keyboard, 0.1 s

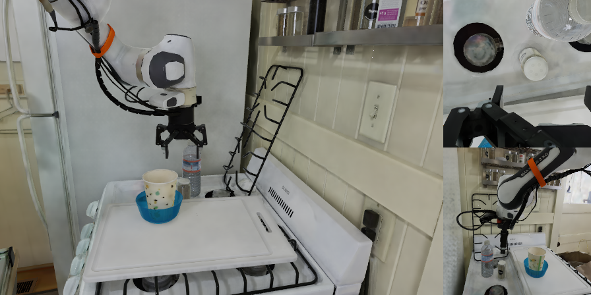R -104 323 846, 2 100 5, 100 -3 5, 86. Camera 490, 1 32 95, 100 -5 0

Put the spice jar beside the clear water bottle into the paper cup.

> f2 w1 k1
